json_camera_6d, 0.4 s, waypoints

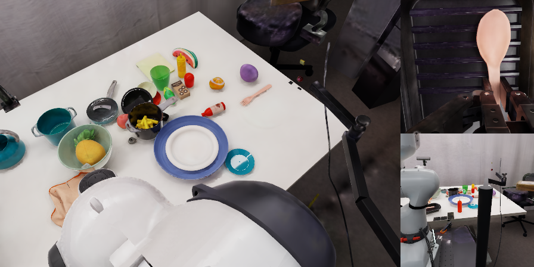R -209 304 804, -5 63 78, -85 -43 30, 14. Camera 857, -1 -55 -83
{"arm": {"position": [-0.209, 0.304, 0.804], "rotation": [-0.523, 0.646, -0.557, -0.851, -0.432, 0.299], "gripper": 0.014}}

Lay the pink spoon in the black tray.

{"arm": {"position": [-0.212, 0.303, 0.807], "rotation": [-0.527, 0.645, -0.553, -0.848, -0.438, 0.298], "gripper": 0.000}}
